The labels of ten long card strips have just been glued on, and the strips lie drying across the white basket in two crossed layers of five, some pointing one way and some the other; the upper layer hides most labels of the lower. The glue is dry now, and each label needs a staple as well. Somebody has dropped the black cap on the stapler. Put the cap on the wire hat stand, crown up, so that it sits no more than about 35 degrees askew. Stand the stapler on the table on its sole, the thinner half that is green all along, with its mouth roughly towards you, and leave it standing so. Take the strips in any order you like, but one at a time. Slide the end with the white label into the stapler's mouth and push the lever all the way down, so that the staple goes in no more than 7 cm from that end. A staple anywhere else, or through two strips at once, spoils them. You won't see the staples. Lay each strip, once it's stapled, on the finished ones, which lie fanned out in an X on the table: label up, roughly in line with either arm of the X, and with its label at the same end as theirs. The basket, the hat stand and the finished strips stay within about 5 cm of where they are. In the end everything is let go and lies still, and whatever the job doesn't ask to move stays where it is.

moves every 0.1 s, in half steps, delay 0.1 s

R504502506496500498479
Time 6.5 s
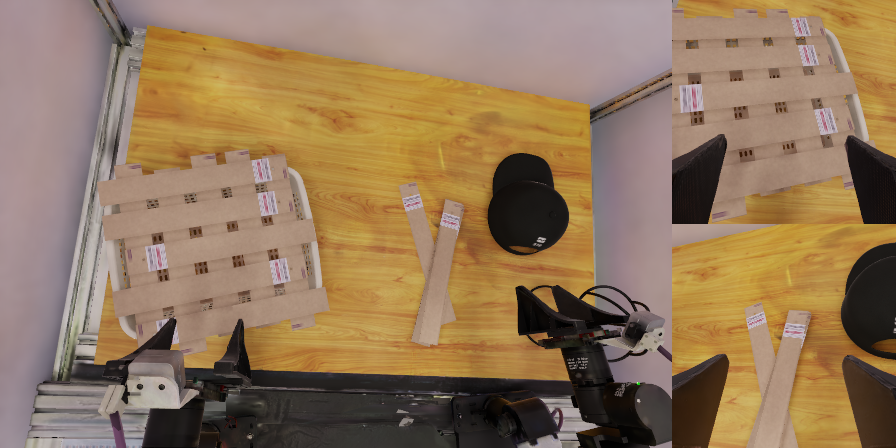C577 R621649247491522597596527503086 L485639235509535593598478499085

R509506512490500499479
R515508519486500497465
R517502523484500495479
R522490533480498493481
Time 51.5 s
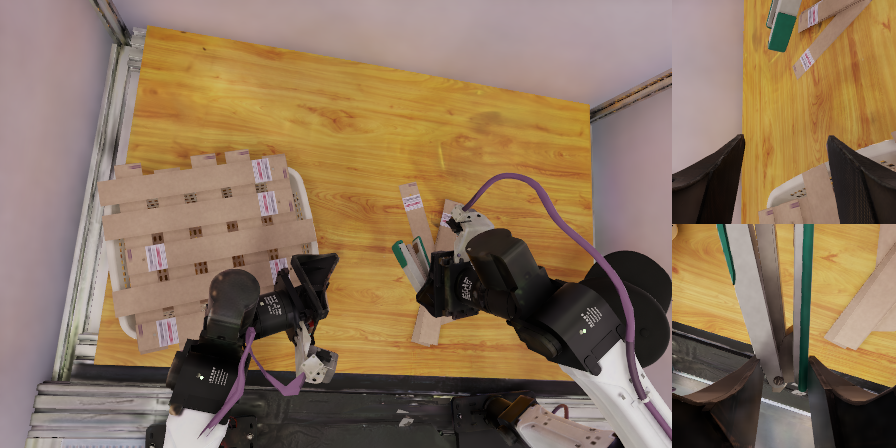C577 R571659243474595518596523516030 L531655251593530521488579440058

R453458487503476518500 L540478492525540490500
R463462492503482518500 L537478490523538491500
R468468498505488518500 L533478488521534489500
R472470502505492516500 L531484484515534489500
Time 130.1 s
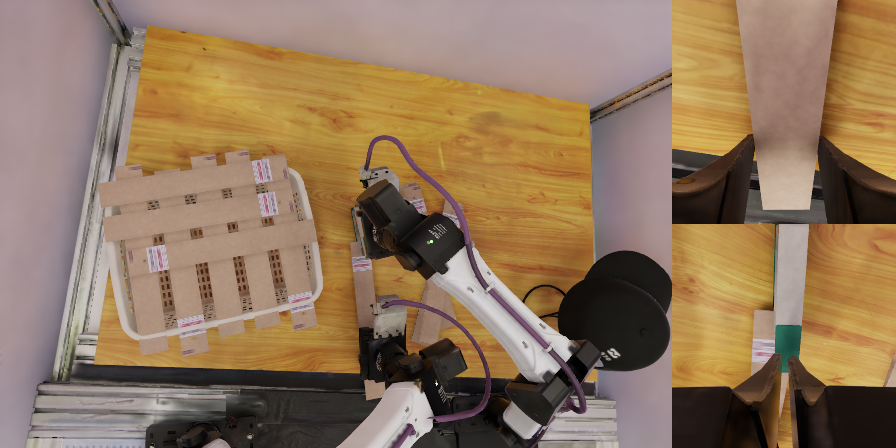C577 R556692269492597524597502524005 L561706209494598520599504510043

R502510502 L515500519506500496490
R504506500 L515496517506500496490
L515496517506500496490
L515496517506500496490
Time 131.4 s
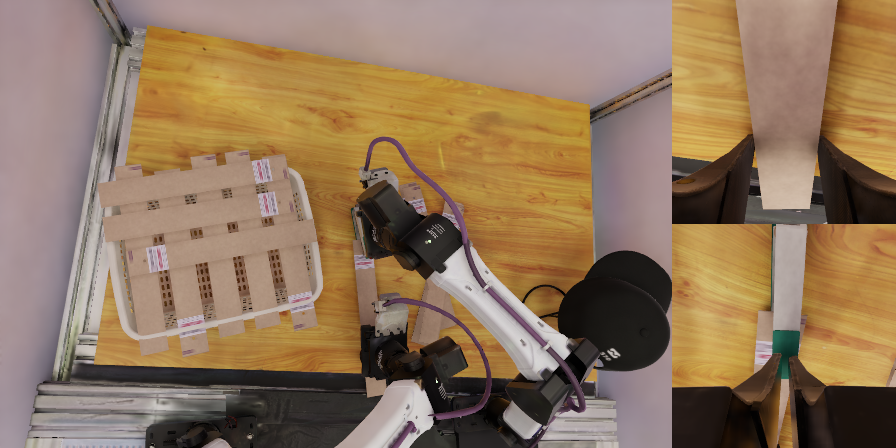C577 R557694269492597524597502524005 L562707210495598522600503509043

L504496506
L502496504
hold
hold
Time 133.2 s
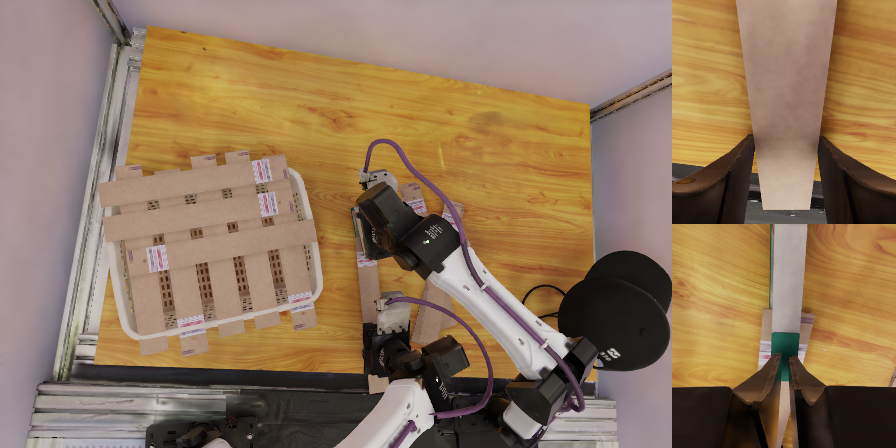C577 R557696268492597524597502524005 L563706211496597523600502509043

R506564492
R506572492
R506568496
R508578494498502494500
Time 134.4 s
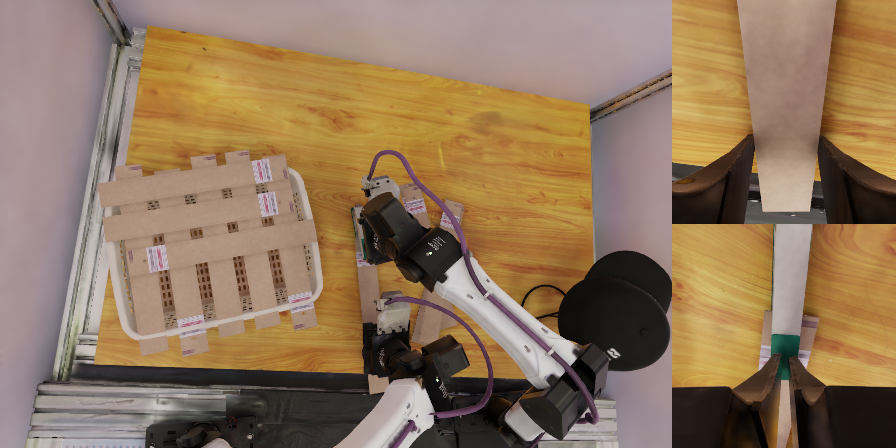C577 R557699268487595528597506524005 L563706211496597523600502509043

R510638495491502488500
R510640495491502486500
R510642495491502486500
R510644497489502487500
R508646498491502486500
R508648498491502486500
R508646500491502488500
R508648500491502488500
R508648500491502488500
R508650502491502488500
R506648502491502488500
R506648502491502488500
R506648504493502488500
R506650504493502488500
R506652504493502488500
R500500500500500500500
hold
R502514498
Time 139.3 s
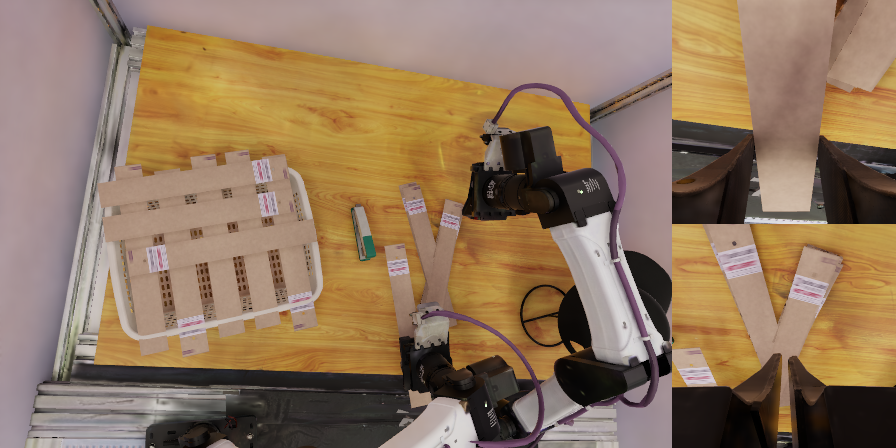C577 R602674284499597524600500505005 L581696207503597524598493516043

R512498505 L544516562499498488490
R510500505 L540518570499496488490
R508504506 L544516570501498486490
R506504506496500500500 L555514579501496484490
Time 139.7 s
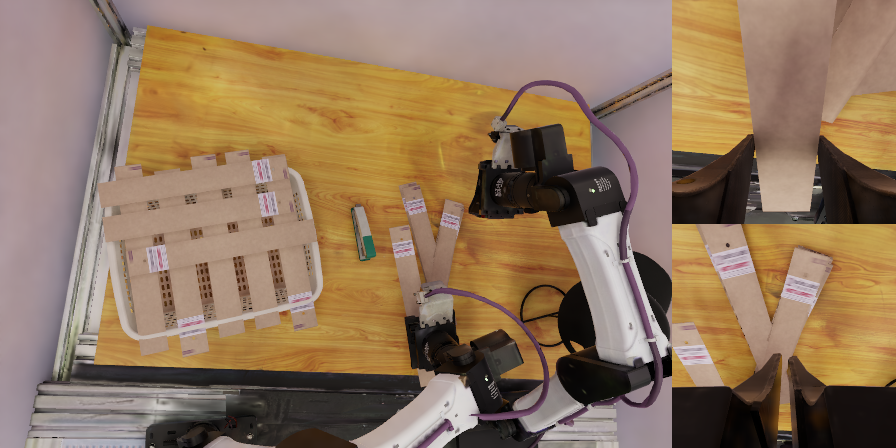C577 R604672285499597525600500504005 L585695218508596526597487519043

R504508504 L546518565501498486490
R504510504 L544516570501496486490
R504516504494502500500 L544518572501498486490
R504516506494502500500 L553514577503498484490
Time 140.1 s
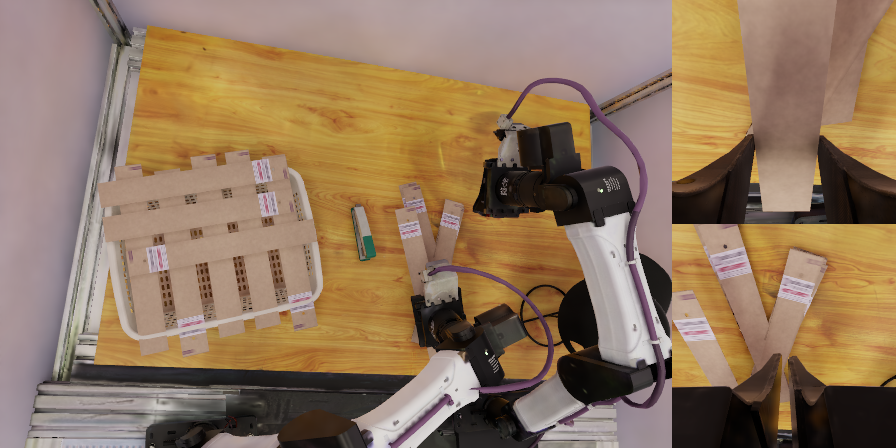C577 R605670285499597525600500504005 L590694228513595528595480522043

R504516506 L544516566501498486490
R502516506 L537522558501498488490
R502518506494500500500 L535524546499500488490
R500518506494500500500 L537524544501500488490
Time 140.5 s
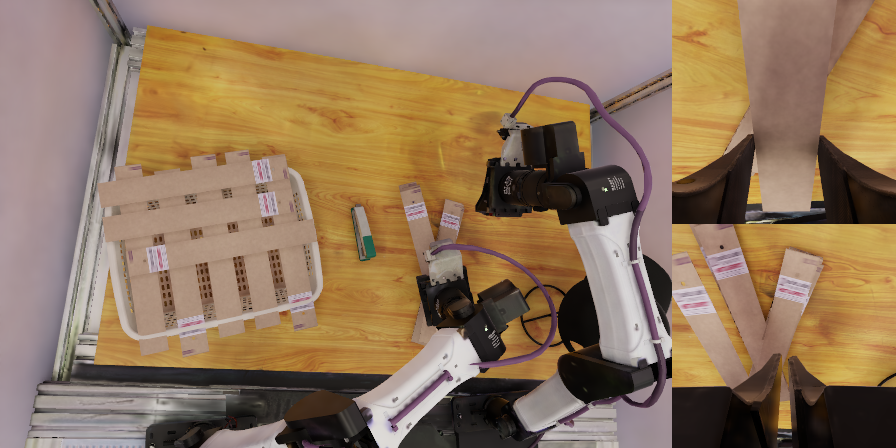C577 R606670285499597525600500503005 L595693238518593531593474524043

R500518506 L534524540499500490490
R500518504494500500500 L530524534500500492490
R500518504 L525528525500502492490
R498518504 L517538515
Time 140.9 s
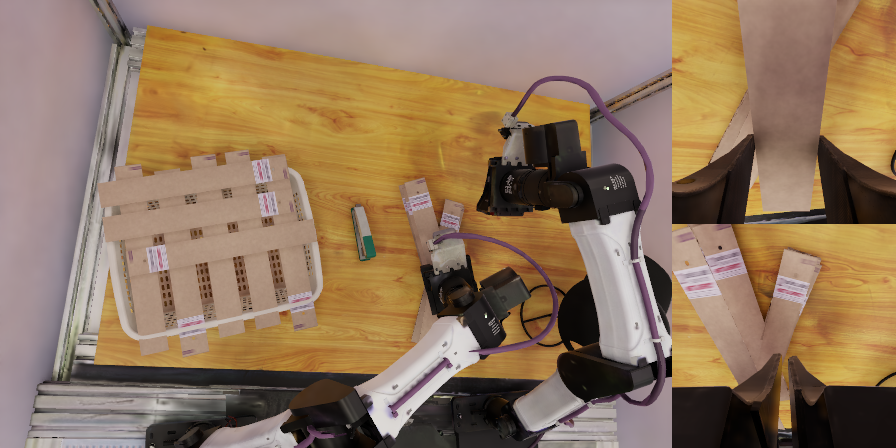C577 R607669286499597525600500503005 L598693243522592532592470525043

R498520504 L515544509
R498520504 L513550509
R498520506 L510556507
R500518504 L508556508
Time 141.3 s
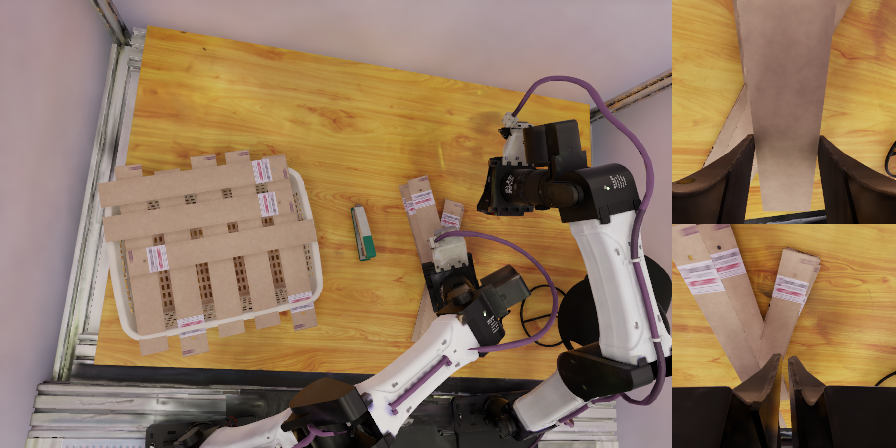C577 R607670286500597524600500503005 L599693244524591533591467524043

R500510504 L506554508
L504552506
L504550504496500502515
L504548504496500502515
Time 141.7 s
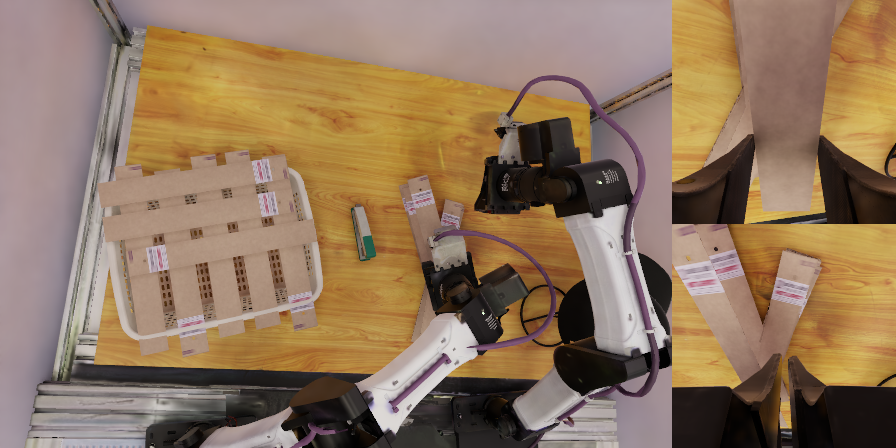C577 R607672286500597523600500503005 L600694245524591533591467524043

L504548502496502502514
L502544502
L500530500
L502508502
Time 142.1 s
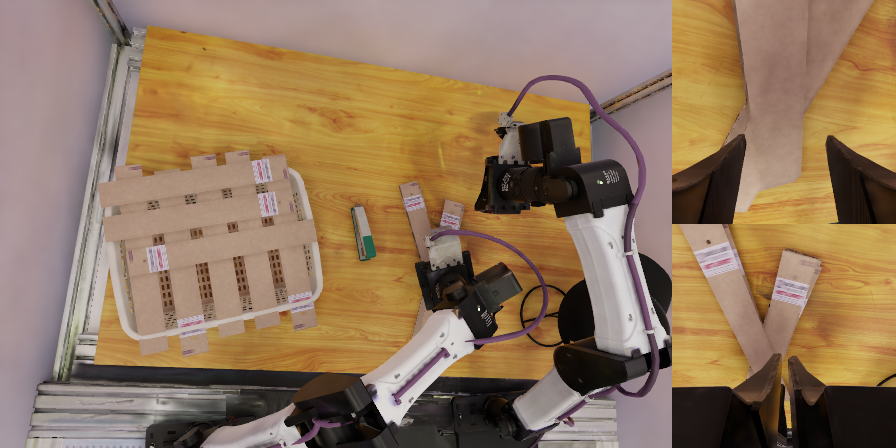C577 R607672286500597523600500503005 L600700245523592532592469525056

L504492502
L504488500
L502490500
L500490500
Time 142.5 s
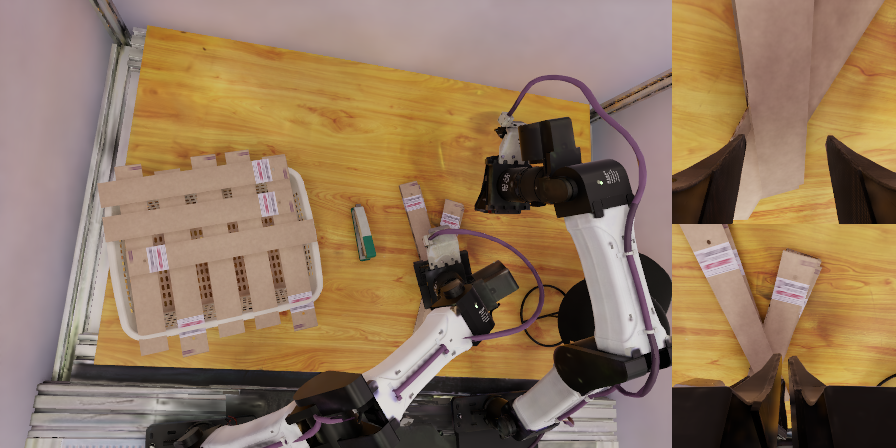C577 R607672286500597523600500503005 L600702245523592531592469524056

L500490500
L500490500
L500490500
L500490500
L500492500
L500492500
L500492500
L500492500
L500492500
L500492500
L500492500
L500492500
L500492500
L500492500
L500492500
L502492500
L502492500
L502492500
L504492502
L504494502
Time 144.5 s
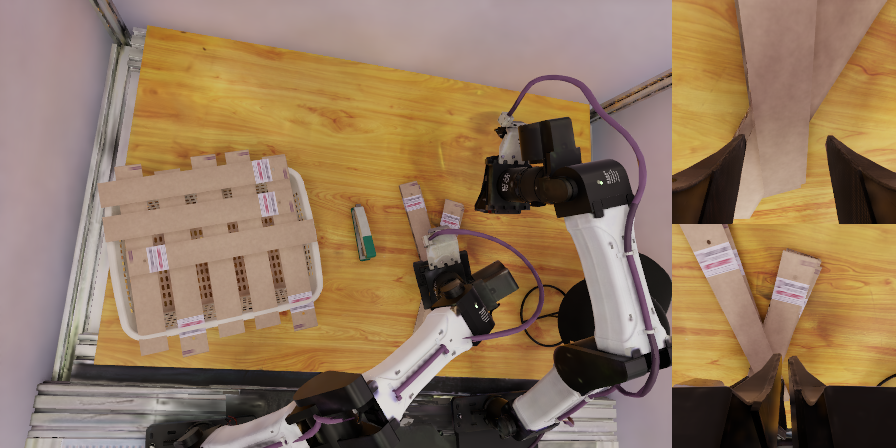C577 R607672286500597523600500503005 L600701245523592531592469524056

L502496500
L502496500
L502496502
L498474502
L492454502500504500500
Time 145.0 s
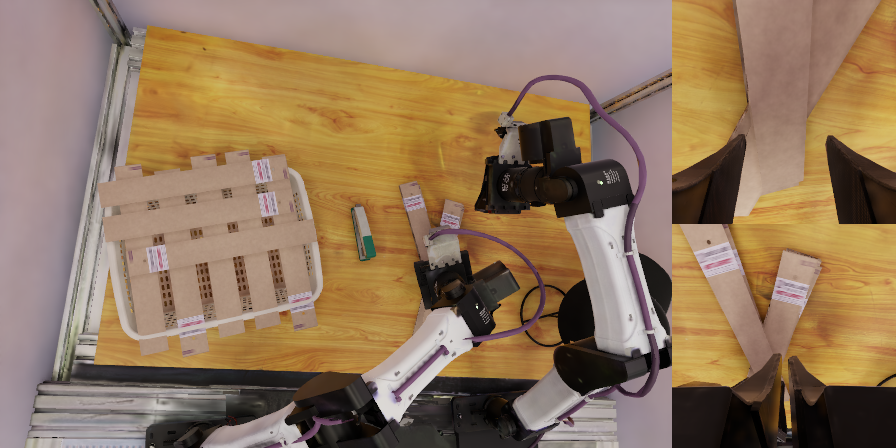C577 R607672286500597523600500503005 L600700245523592531592469524056

L466442508498518502500
L441442512494532504500
L415452517492542508500
L399470518491548515500
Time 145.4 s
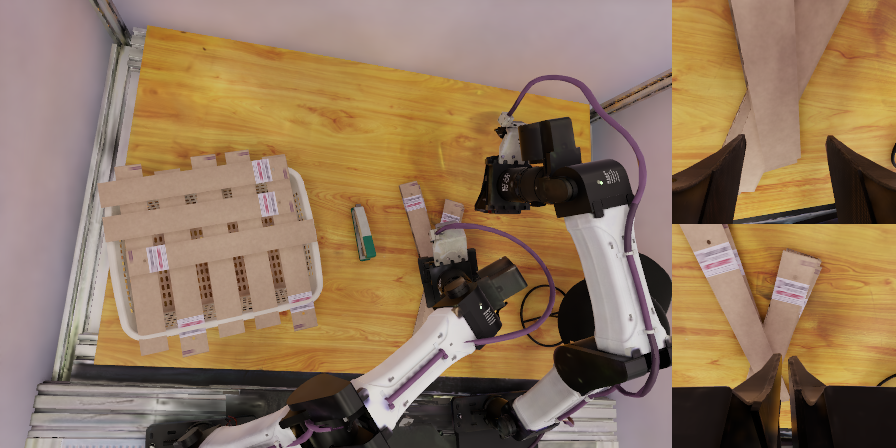C577 R607672286500597523600500503005 L595688248528591529593467515056

L420502503491540517500
L423516491489546519500
L421520487487550519500
L435520482487542517500
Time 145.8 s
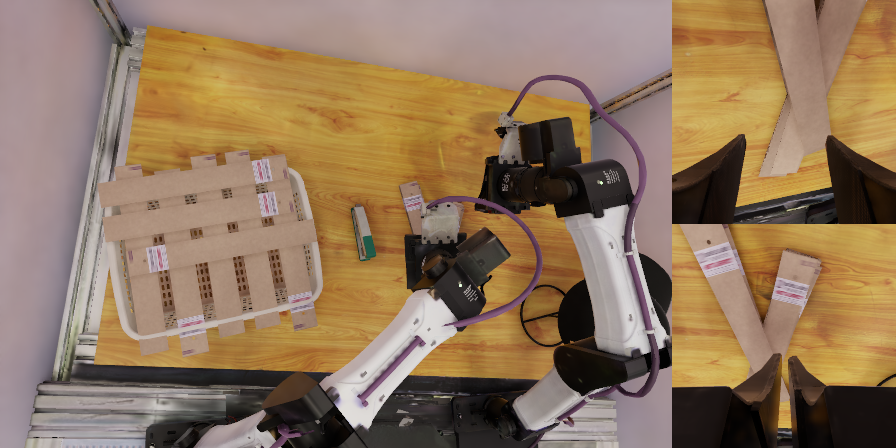C577 R607672286500597523600500503005 L584684251528593523596472498056

L427504492489544515500
L416496501491546515500
L432500496491538513500
L426494498491542513500
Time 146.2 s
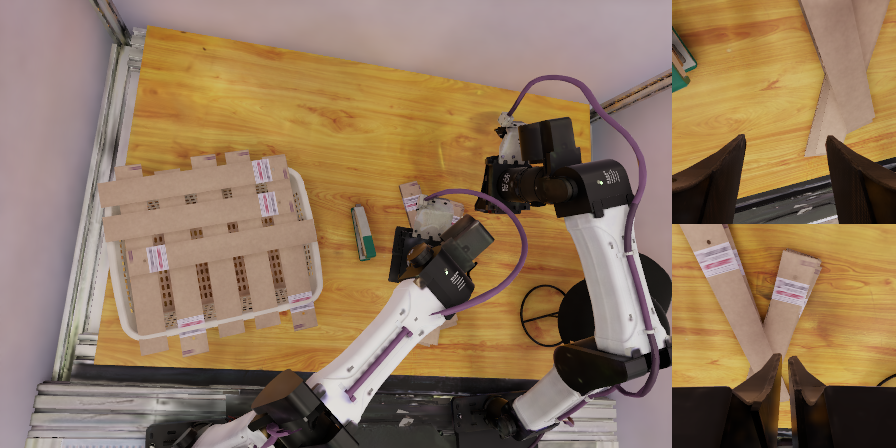C577 R607672286500597523600500503005 L575682252526595517596477483056

L426488498493546512500
L442490495493540510500
L434482502495542510500
L426478504495546510500
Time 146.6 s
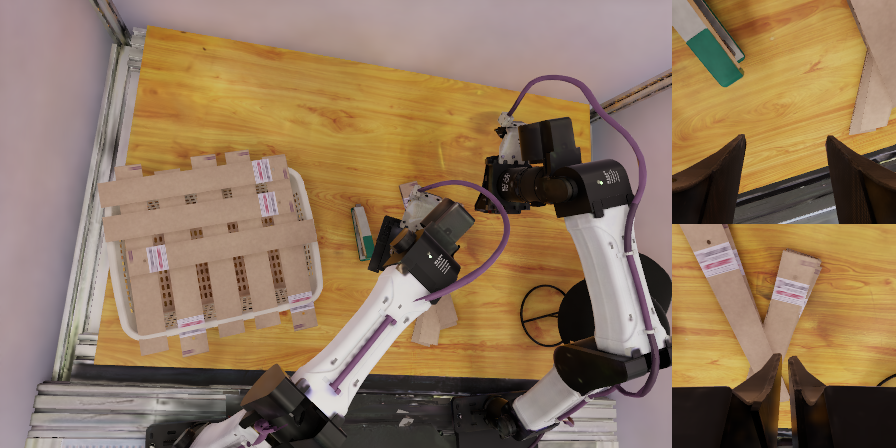C577 R607672286500597523600500503005 L564680254523597510592482465056

L440482500494540508500
L430482502494542508500
L424482500495546510500
L440486498494538508500
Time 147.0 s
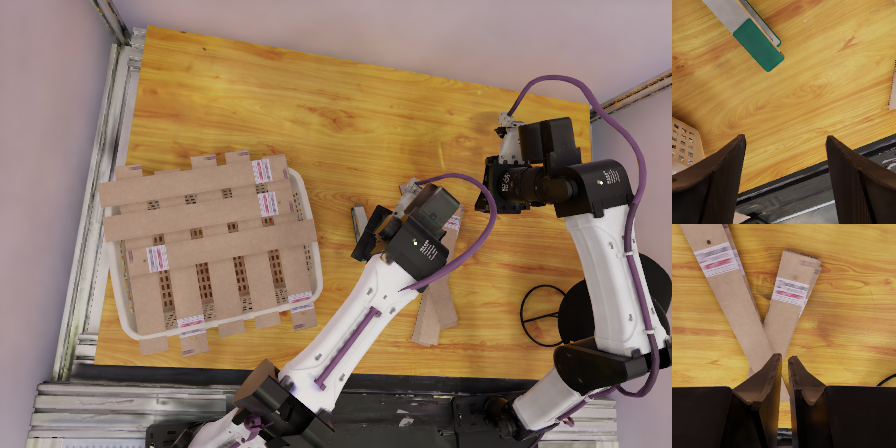C577 R607672286500597523600500503005 L555677256520598506586486451056

L432484502496542508500
L426484504497546510500
L440488500496538508500
L432490504496542508500
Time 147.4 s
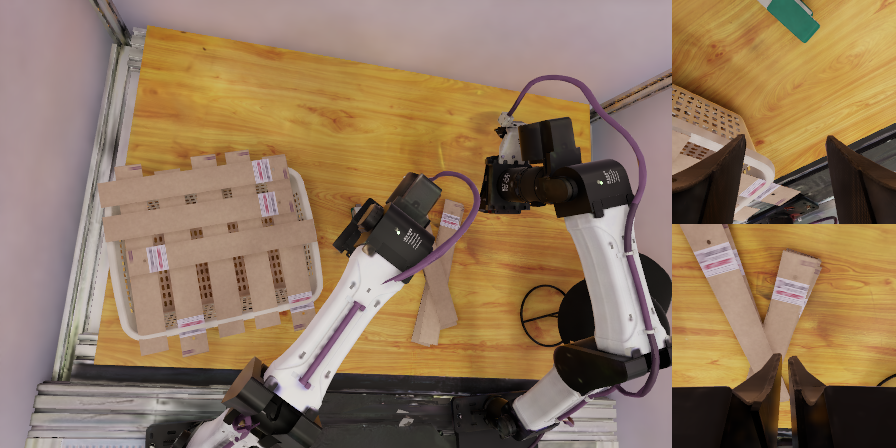C577 R607672286500597523600500503005 L543673258516599503574490434056

L424492506497544510500
L438496504497538510500
L426502506497540510500
L418506509497544512500
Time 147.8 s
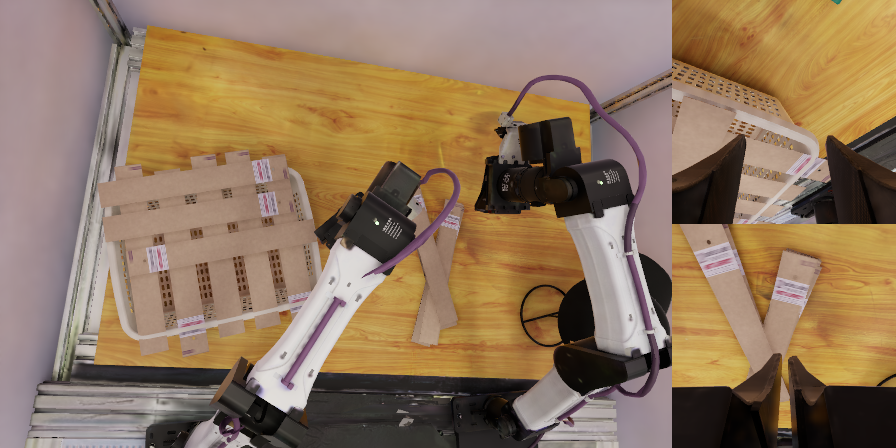C577 R607672286500597523600500503005 L534670260514599502563493422056

L432510504497538512500
L420516507495540514500
L422522507495542514500
L430528502493538514500
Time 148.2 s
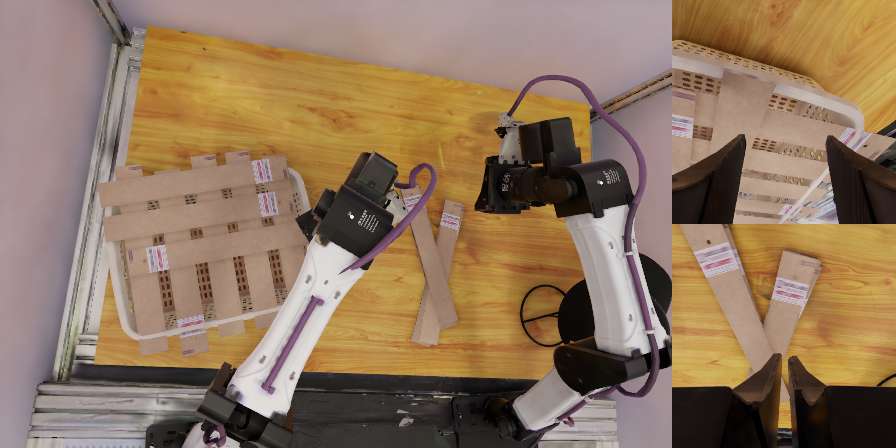C577 R607672286500597523600500503005 L524668263511599503548497412056

L432526504493536512500
L442524505495532510500
L450524505494530508500
L456524503494524508500
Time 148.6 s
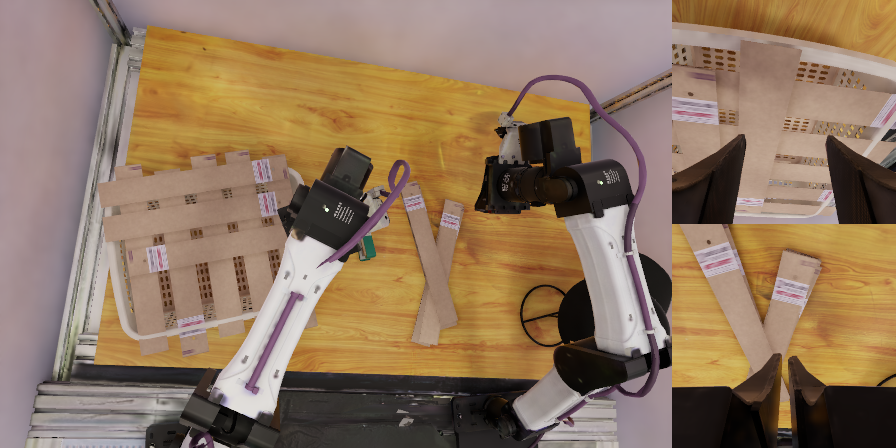C577 R607672286500597523600500503005 L516669264507600501536499407056

L466524504494520506500
L472524504494518506500
L476524503494516504500
L476526501494514504500
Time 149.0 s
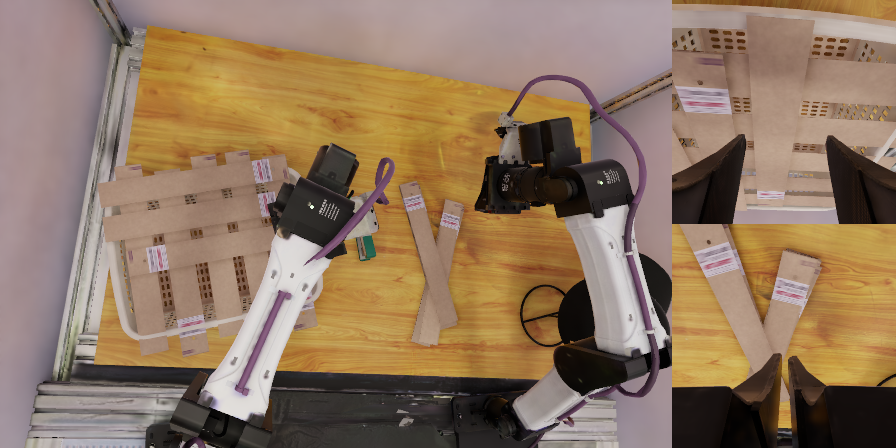C577 R607672286500597523600500503005 L511669266505600502527500404056

L476526499494512504500
L476524499494510504500
L482524499494508504500
L488524497492504504500
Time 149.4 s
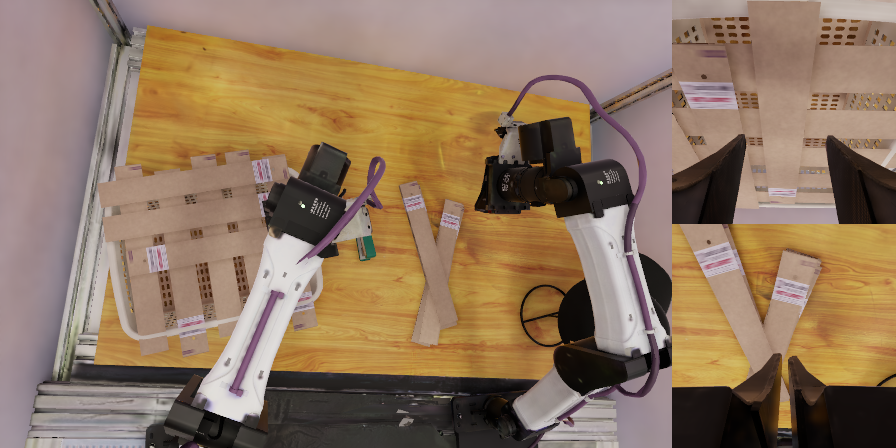C577 R607672286500597523600500503005 L508669267504600502521501402056

L492524494492502502500
L494524494492502502500
L494524494492500502500
L494524494492500502500
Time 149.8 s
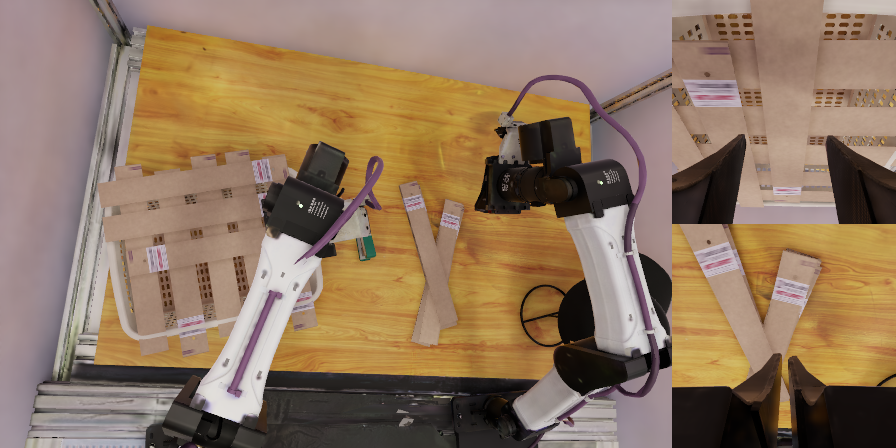C577 R607672286500597523600500503005 L508669267504600502520501402056

L496522494492500502500
L498518496494500502500
L500514498
L500512498
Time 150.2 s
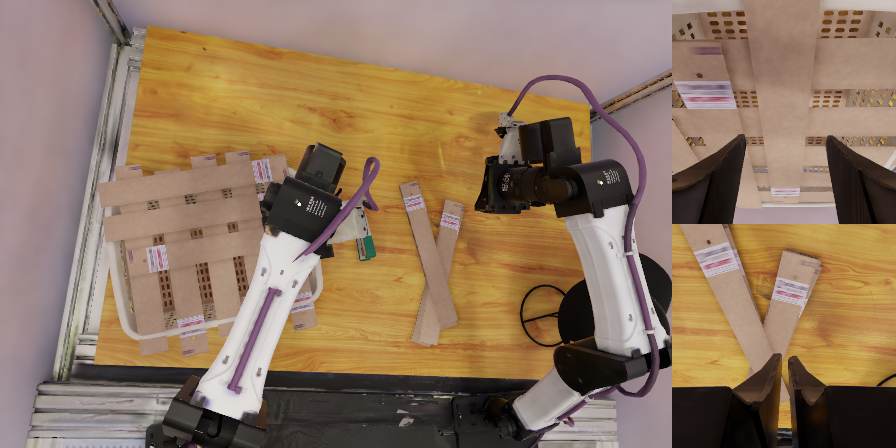C577 R607672286500597523600500503005 L507670266503600500520500402056

L500510500
L502508500
L502508500
L504526508
L507538512496498500500
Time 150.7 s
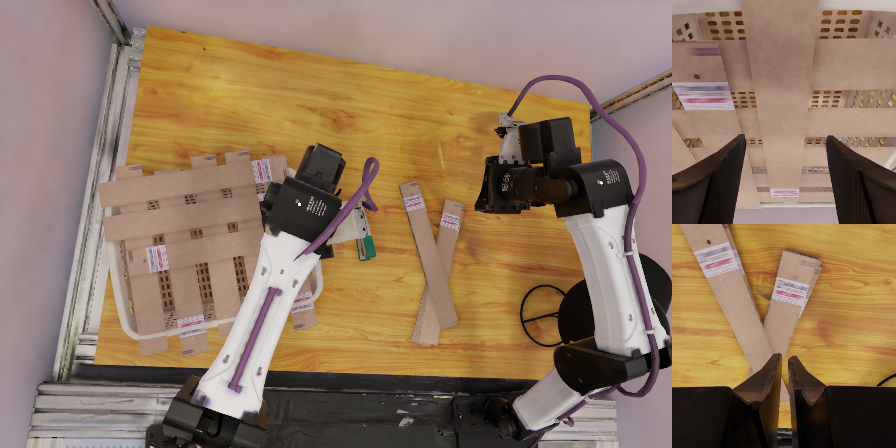C577 R607672286500597523600500503005 L507671266503600500520500402056

L509542512
L509544512
L507538510
L506532508
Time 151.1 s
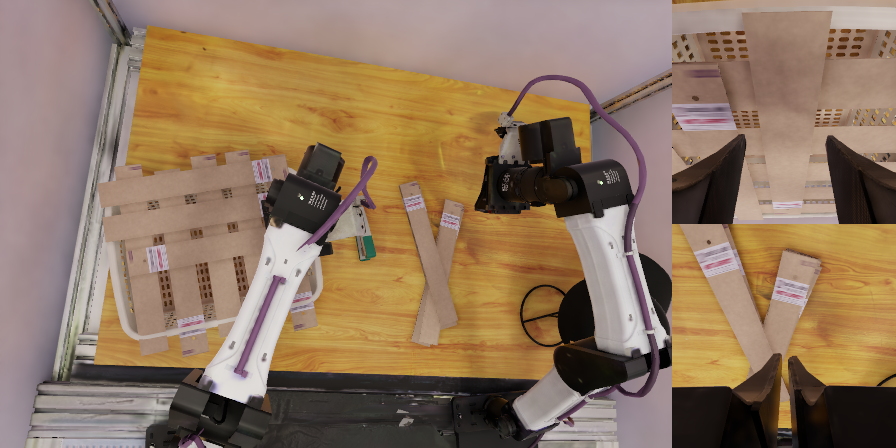C577 R607672286500597523600500503005 L507677267502600498520498402056

L506526508
L506524504
L504524500
L502524494
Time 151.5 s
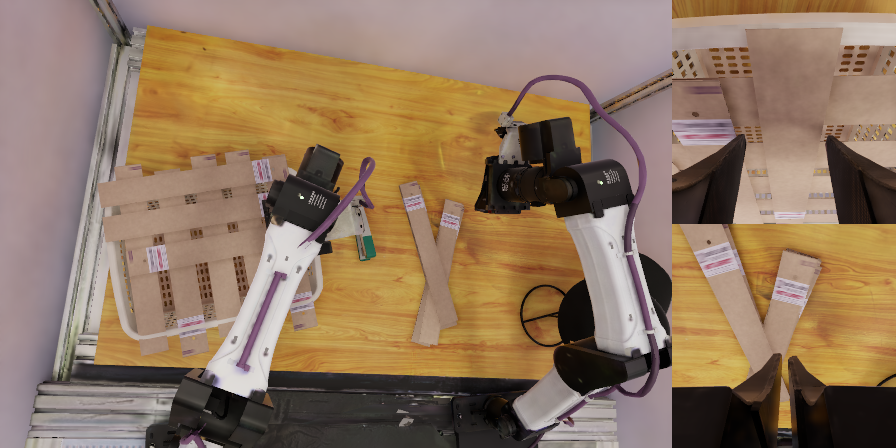C577 R607672286500597523600500503005 L508679268503600499520498402056

L502522494
L504512496
L508506500
L512500499502500494500
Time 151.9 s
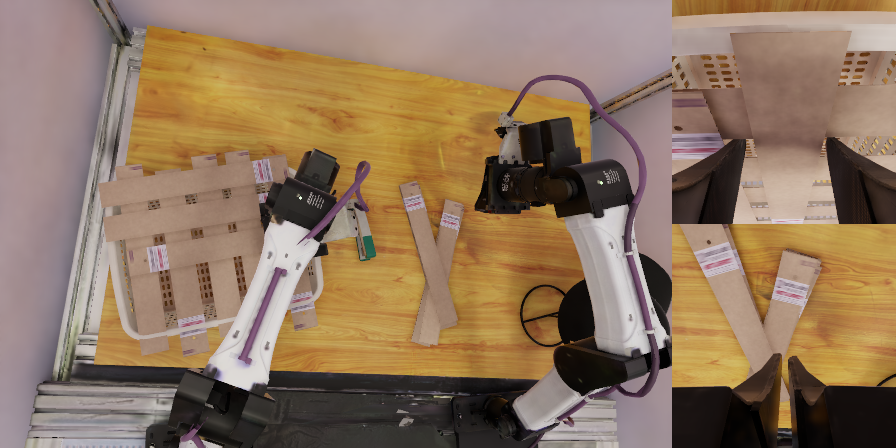C577 R607672286500597523600500503005 L506683267500600497520497402056

L514498499502500494500
L514496499502500494500
L514496499502500494500
L512496499502498494500
L510496499502498494500
L510496499502498494500
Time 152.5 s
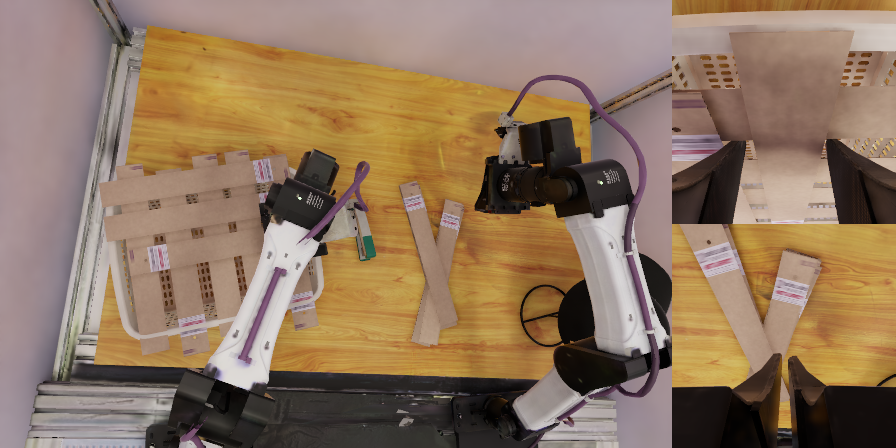C577 R607672286500597523600500503005 L506683267501600498520498402056

L508496500
L504496498
L502496498
L500496496
